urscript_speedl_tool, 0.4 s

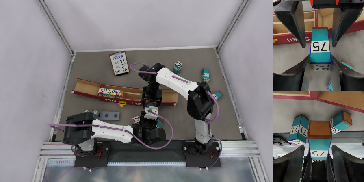R 37 838 362, -11 97 -24, 98 7 -18, 56. L 32 839 321, 17 30 94, 98 7 -20, 35. Camera 965, -4 87 49, 100 5 0

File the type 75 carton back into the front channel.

speedl(in_tool([0.035, -0.003, -0.097, -0.01, 0.02, -0.01]), a=5) # right
rq_move(101) # right
speedl(in_tool([0.003, -0.039, 0.005, 0.03, -0.10, -0.09]), a=5) # left
rq_move(187) # left
